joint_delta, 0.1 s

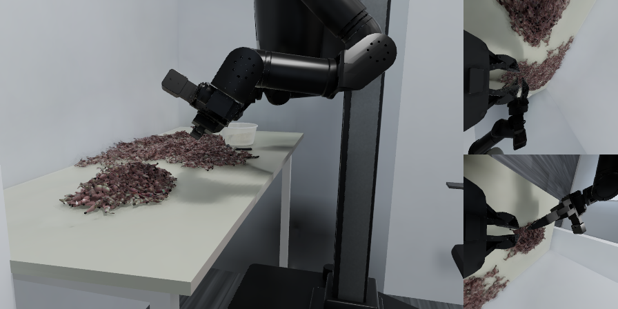R joints 30 -13 24 -124 33 -1 47, 233 93 126, 31 86 -40, 93 -19 31, 13. L joints 40 1 27 -139 20 65 -66, 221 140 144, 47 -82 -32, -37 -51 77, 36. Camera -164 1203 304, 26 -94 -21, -96 -27 1

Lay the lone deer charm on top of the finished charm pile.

R501499500499499499499487 L499501498502499499501499
